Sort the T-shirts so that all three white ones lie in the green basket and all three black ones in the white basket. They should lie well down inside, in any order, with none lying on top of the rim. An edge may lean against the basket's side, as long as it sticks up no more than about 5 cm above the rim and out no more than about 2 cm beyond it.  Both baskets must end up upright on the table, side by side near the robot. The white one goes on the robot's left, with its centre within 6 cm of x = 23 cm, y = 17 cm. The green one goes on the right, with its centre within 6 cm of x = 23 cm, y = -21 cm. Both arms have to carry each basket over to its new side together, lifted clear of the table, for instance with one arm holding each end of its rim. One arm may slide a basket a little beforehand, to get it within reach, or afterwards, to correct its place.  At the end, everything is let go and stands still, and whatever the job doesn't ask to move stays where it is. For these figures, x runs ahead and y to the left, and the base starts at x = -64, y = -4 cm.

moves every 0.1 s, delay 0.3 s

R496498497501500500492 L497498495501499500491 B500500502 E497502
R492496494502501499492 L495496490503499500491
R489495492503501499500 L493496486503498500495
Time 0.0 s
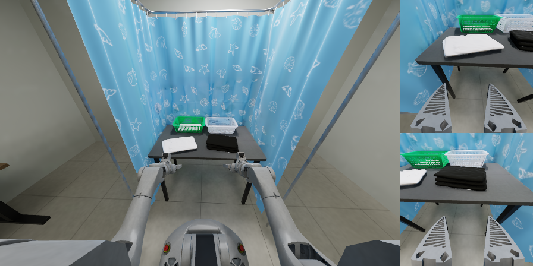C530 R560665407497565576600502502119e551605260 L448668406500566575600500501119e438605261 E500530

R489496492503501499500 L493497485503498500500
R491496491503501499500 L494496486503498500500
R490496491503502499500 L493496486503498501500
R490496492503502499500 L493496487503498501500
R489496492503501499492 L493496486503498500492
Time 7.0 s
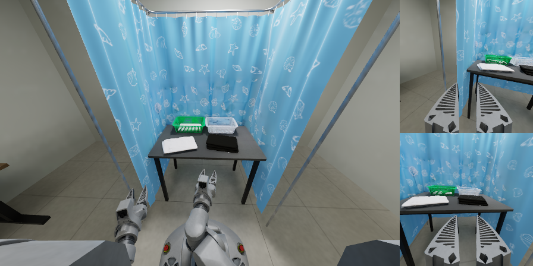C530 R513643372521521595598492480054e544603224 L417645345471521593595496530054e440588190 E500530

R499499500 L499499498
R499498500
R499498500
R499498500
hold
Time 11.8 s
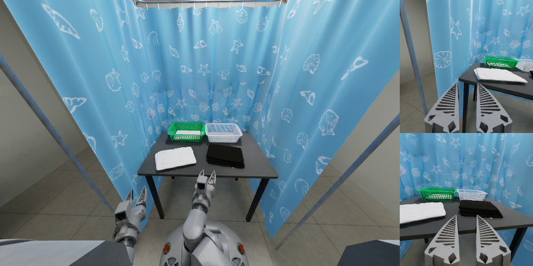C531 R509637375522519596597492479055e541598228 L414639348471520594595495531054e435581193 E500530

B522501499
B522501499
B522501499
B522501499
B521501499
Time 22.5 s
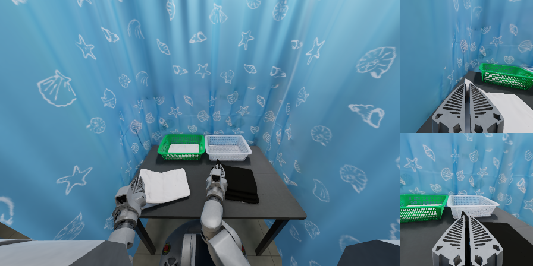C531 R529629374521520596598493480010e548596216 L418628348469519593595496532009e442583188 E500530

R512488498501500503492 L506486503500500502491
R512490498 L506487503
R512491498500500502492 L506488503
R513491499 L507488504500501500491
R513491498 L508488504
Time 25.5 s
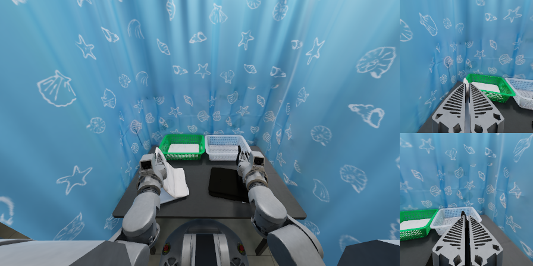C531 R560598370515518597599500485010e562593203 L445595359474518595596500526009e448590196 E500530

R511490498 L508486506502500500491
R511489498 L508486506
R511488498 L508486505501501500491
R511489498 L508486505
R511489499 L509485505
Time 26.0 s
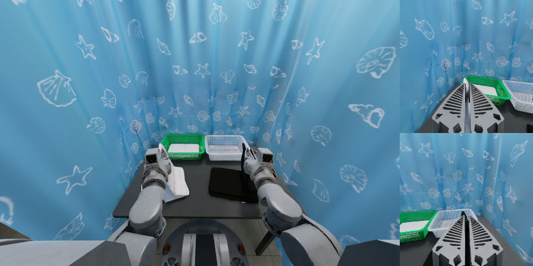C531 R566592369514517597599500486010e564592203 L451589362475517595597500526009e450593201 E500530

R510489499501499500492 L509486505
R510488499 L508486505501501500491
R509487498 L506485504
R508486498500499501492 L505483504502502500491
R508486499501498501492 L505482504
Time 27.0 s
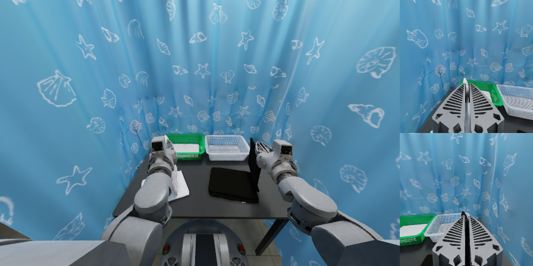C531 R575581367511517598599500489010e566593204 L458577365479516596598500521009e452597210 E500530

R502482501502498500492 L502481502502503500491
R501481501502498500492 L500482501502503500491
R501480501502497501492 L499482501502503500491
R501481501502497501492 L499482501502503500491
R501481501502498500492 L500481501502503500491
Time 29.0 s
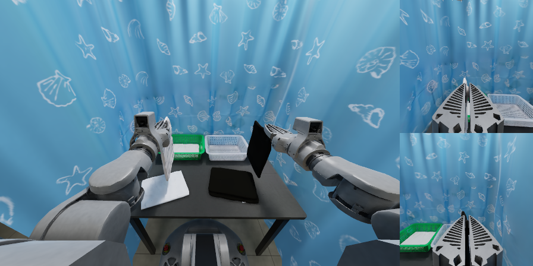C531 R577557367497509600600500503010e572599220 L460553366494509599600500506009e451602228 E500530

hold
hold
hold
hold
hold
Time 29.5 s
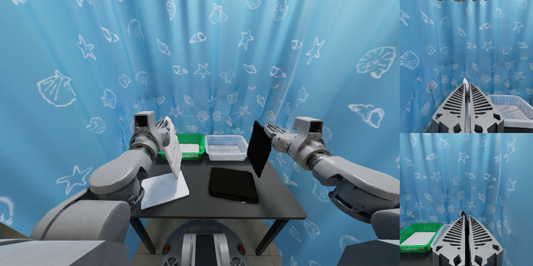C531 R577557367497509600600500503010e573599220 L460552366494508600600499506009e451602228 E500530

hold
hold
hold
hold
hold
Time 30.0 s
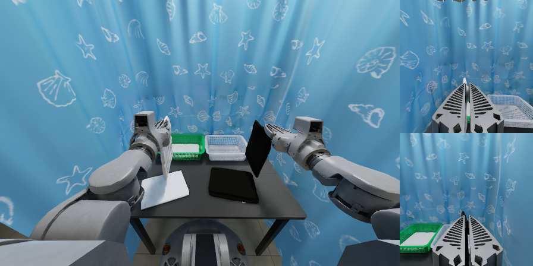C531 R577556367497509600600500503010e573599220 L460552366494508600600499506009e451602228 E500530

hold
hold
hold
hold
hold
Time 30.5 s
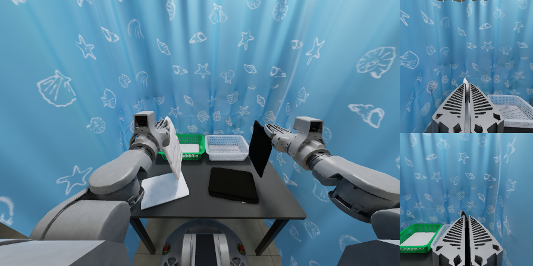C531 R577556367497509600600500503010e573599220 L460552366494508600600499506009e451602228 E500530

hold
hold
hold
hold
hold
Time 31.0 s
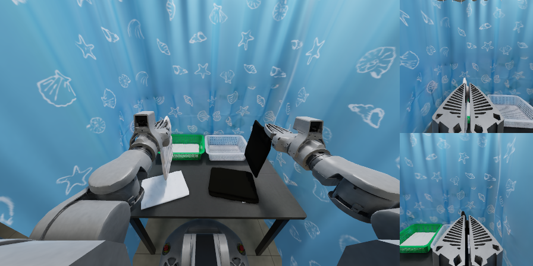C531 R577556367497509600600500503010e573599220 L460552366494508600600499506009e451602228 E500530

hold
hold
hold
hold
hold
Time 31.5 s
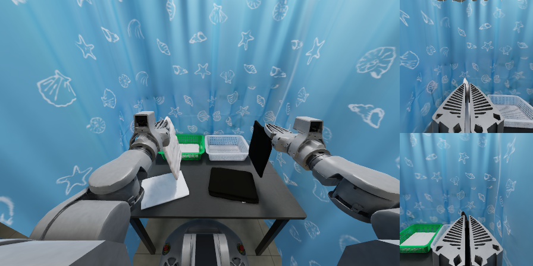C531 R577556367497509600600500503010e573599220 L460552366494508600600499506009e451602228 E500530

hold
hold
hold
hold
hold
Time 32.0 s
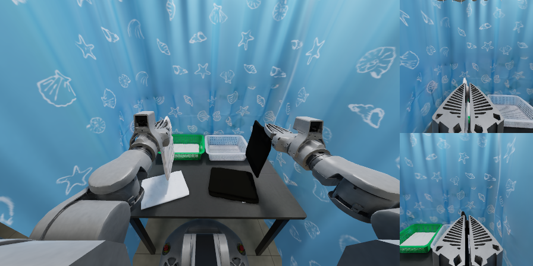C531 R577556367497509600600500503010e573599220 L460552366494508600600499506009e451602228 E500530

hold
hold
hold
hold
hold
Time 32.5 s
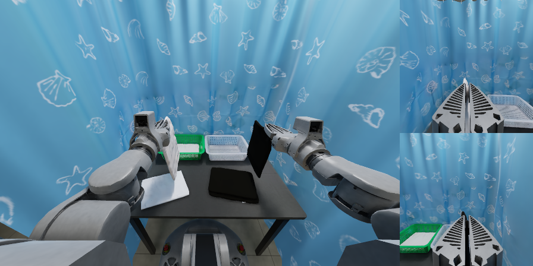C531 R577556367497509600600500503010e573599221 L460552366494508600600499506009e451602228 E500530

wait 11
R501500505 L503500506
R501500510 L505500511
R500501512 L507500514
R499501513 L508500514499500500492e513502524
R500501513499499500492e512503520 L508500514e515501524
R499501513e514502520 L507500515
R502501513 L507501514
R500501509 L505501510
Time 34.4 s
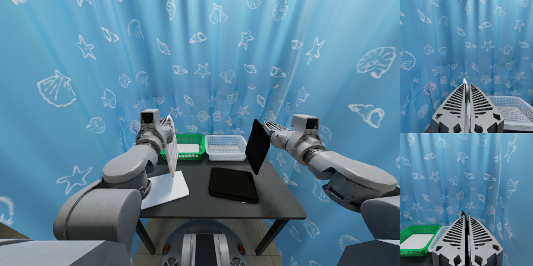C531 R578556373497508600600501503010e574601227 L462552372494508599600500506009e454602235 E500530

R498502509 L505500510499500500492e511499516
R498502511498500500492e510500516 L506499513e513498518
R500502513e513499518 L508500514
R501500514 L507500514
R500501513 L507499514
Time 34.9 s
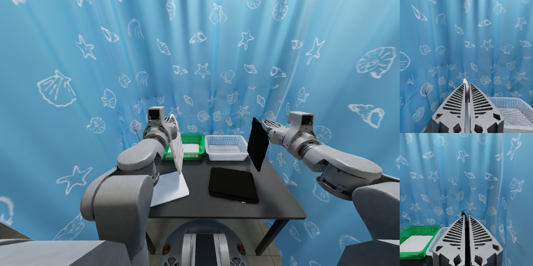C531 R578556378497509600600500503010e578601234 L464552377494509599600500506009e458602241 E500530

R499501513 L506498514499500500492
R500502513 L506498514
R500502509 L504500511
R500501509e511497509 L504501511
R501501511e513497511 L505499512
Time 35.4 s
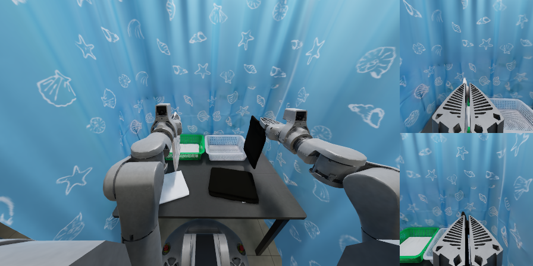C531 R579556384497510599600500503010e581601241 L468552384495510599600499505009e462601248 E500530

R500500513499499500492 L507498514
R499500513 L507498514
R499500513 L507498514
R499501513 L507498515499500500492
R501501513e509496512 L507497515
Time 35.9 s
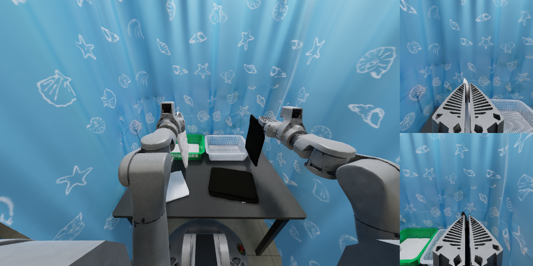C531 R580556390497511599600501503010e585600247 L471553390494511599600500506009e464600254 E500530

R501501510e509496508 L505498510
R499500510 L505500510
R499501511 L506501512
R500500513499500500492 L507499514
R500499513 L507498514
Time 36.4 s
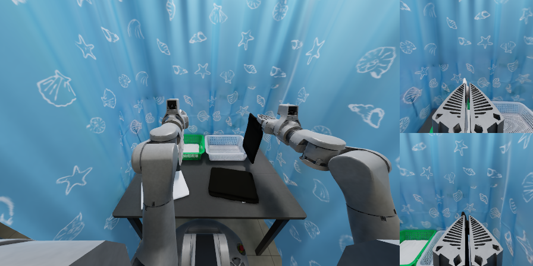C531 R580556396497511599600501503010e587599252 L473552396494512599600500506009e466599259 E500530

R499500513 L507497514e499496516
R499502513e508495510 L507497514e497495517
R501501513e509495510 L506498514499500501492
R500500509 L505499510
R499500509 L505499511
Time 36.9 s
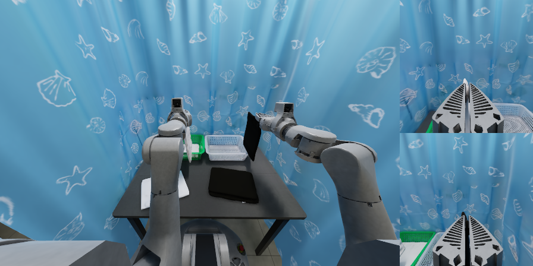C531 R580556402497512599600501503010e587598258 L476552402495512599600499506009e467597263 E500530

R499500511499500500492 L505500513
R500500513 L507498514
R500500513 L508497514e496495514
R500501513 L508498514e494495516
R500500513 L505497514500499500492
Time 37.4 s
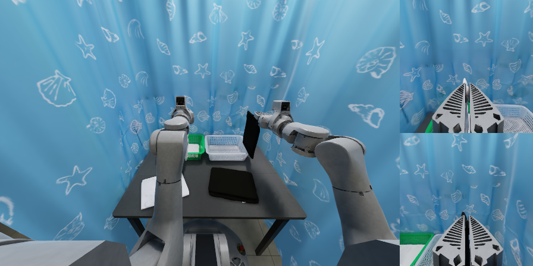C531 R581556407497512599600501503010e589596262 L479553408494513599600500506009e467595269 E500530

R500499514499499499492e506494511 L506497514
R500499510e506495509 L506497510
R500499509 L505498510e493495513
R499502511 L506498513e491494516
R499500513 L504497515499500501492
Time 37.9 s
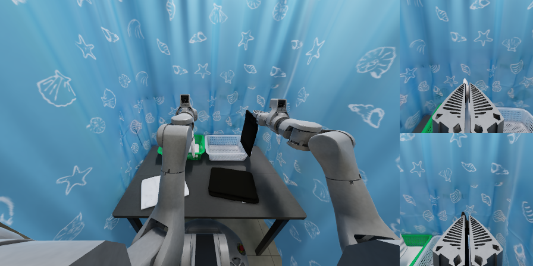C531 R581556414497513599600501503010e590594267 L482552414494513599600499506009e467593274 E500530

R500499513 L506497514
R500499513 L507498514
R500500513 L508499514
R500500513499500500492 L507497514e493493514
R500499510 L506497510e490494513
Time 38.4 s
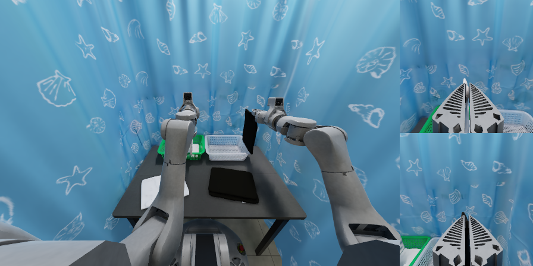C531 R581556420497514599600501503010e591592272 L485553421494515599600499506009e465590280 E500530

R500500510 L502496511
R499502511 L505497513
R500501513 L506498514
R500499513 L507497514e494490515
R500499513 L507497514499500500492e492489517
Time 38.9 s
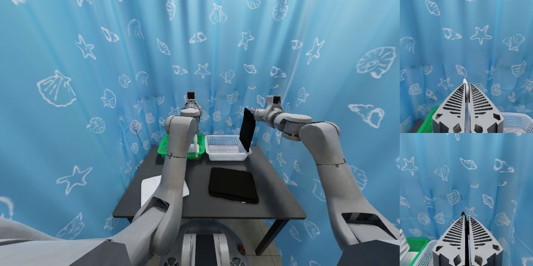C531 R582556425497515599600501503010e591590277 L487552427494515599600499506009e463587285 E500530

R500499513 L505496515
R500499513 L506496514
R500499509 L505497510
R500503509499500499492 L505500510e493493510
R500507511 L506503511e491492511
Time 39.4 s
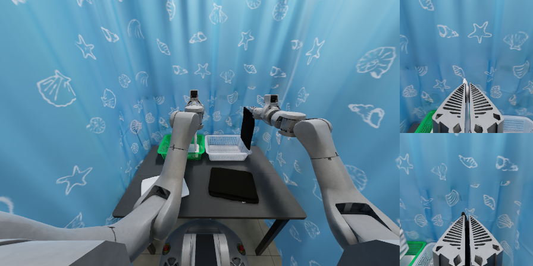C531 R582556431497515599600501503010e590588280 L490552433494516599600499506009e462584290 E500530

R501508512 L504503513
R501507512 L506503513499500501492
R501508512499500500492 L508503513
R501508511 L508502513
R500504507 L504501508e491492509
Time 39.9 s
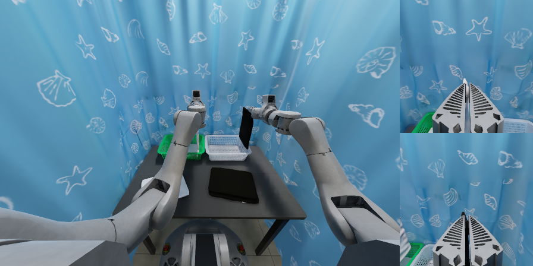C531 R583558436497516599600501503010e590587283 L493554439494516599600499506009e460581294 E500530

R499508504 L503504504e489495507
R499512502 L499506503
R500518501498499499492 L500510502
R500520501 L502512501499500500492
R501519501 L503514501e494499502
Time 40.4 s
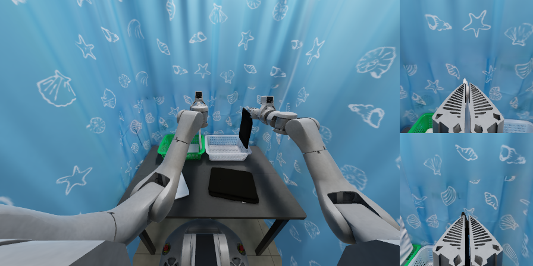C531 R584561440497516599600501503010e590586284 L495557443494517598600499506009e458578297 E500530

R500520501 L504513502e493498503
R500520500 L500511503499500501492
R499516500 L500506502
R498516500498500500492 L500507501
R497517500 L499510501
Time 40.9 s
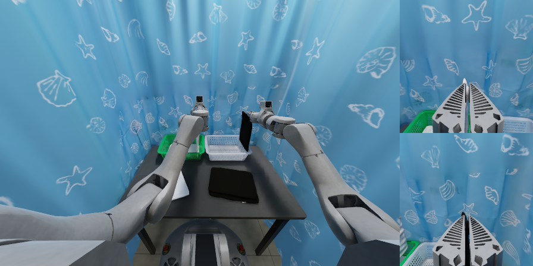C531 R585569441497517598600501503010e590587282 L496563444494518598600499506009e456579297 E500530

R496520500 L499514501
R496520500 L499515501499500501492e493500501
R495520500 L499515501e492499501
R495520500498500500492 L496513502
R495520500 L496511502499500501492
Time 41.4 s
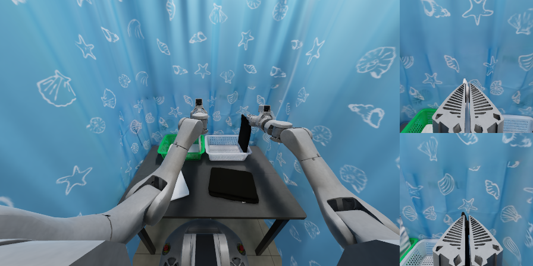C531 R585575442497518598600501503010e589589281 L496568444495519598600499506009e455580296 E500530

R497514500 L500509500
R494512499 L497509499
R489512499 L492512499
R487514499498499500492 L489513499499500501492
R488513499 L489512500
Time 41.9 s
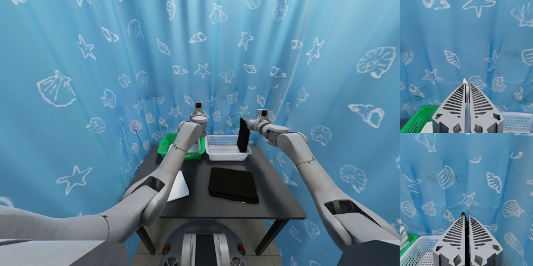C531 R583581442497519598600501503010e588590279 L494573445494520598600500506009e452580296 E500530

R489514499 L490511500
R488514499499500500492 L489512499499500501492
R488514499 L489512499
R491512498498500500492 L492510499
R491511498 L492510499499500500492
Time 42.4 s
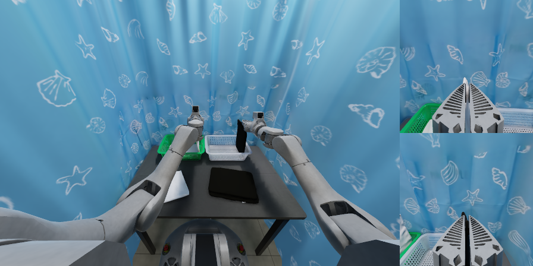C531 R579585442496520598600502503010e586591279 L489578444494521598600501506009e449582294 E500530

R489513498 L491510500
R487513499499499501492 L490512500498500501492
R488513499 L489512499
R487514499498500500492 L489513499
R487514498 L489514499
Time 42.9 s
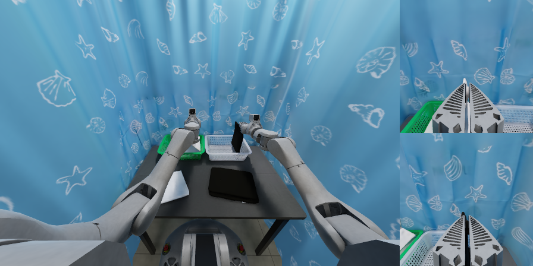C531 R574590442497522598600503503010e583592278 L484582444494522597600501506009e446584292 E500530

R488513498 L489513499
R491510499 L492510499499500501492
R491510499499499500492 L492510499
R490512499 L491511499
R487513498498500501492e489503498 L489513499498500501492
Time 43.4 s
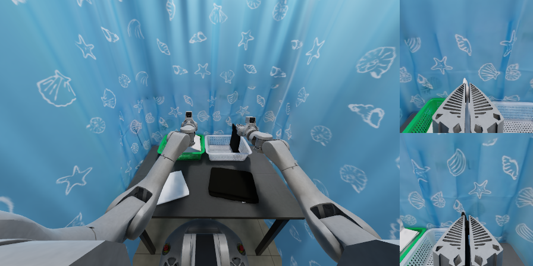C531 R569594442496523597600503503010e580593277 L479588444493523597600502506009e443585290 E500530

R487513498e488503498 L489513499
R487514498 L489514499
R488515498 L489515499
R487514498 L489514499
R491511498498499500492 L492510499499500501492
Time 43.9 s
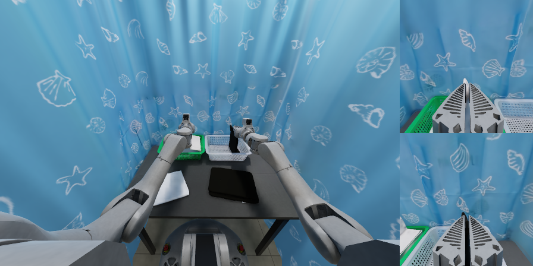C531 R565598442496524597600505503010e577594277 L474592443493524597600503506009e440586288 E500530

R491511498 L491510499
R489513498 L490511499
R486514498 L488513499498500501492
R488513499499500500492 L489513499
R487513499 L489514499
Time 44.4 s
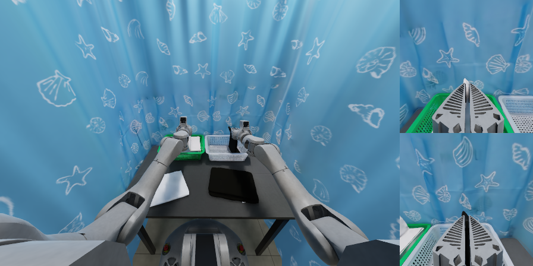C531 R560602441495525597600505503010e575595277 L470597443493525597600504506009e437587286 E500530

R487513498498500500492 L489515499
R487512498 L488513499498500501492
R490509499 L491510499
R490509499499499500492 L492511499
R489509499 L491513499
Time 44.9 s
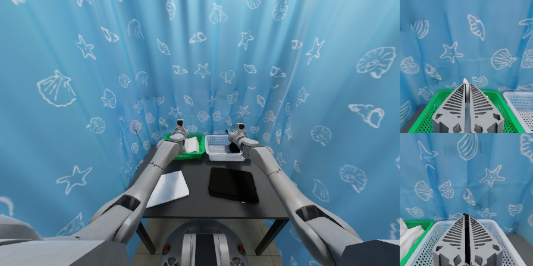C531 R556606441496526596600506503010e572595276 L465601443493526596600504506009e435587284 E500530

R487510499 L488514499
R487510499499500501492 L488514499
R487511499 L489514499498500501492
R486511499 L489514499
R487510499 L489514499
